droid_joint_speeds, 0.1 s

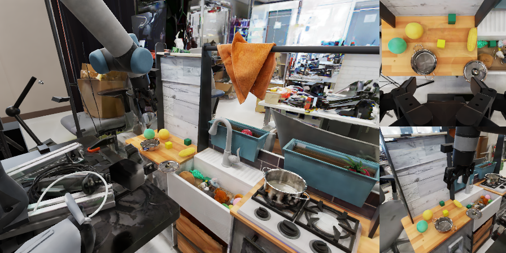R joints -168 -68 115 -151 -92 11, 541 247 246, 24 1 -97, 3 -100 -1, 85. Camera 108 -489 504, 63 68 -38, 73 -68 0

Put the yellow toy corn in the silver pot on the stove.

[0.00, 0.01, -0.01, 0.01, 0.00, 0.00, 0.00]
